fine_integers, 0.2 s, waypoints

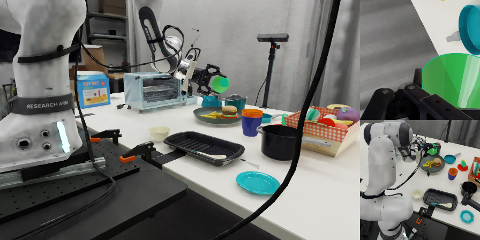R 721 12 166, 63 -70 -33, -10 34 -93, 78. Camera -133 -615 296, 66 70 -28, 73 -68 0
72102,1177,16612,-6315,21307,-14286,7787

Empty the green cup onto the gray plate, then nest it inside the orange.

69684,-4163,19907,-10122,21978,-16814,3794
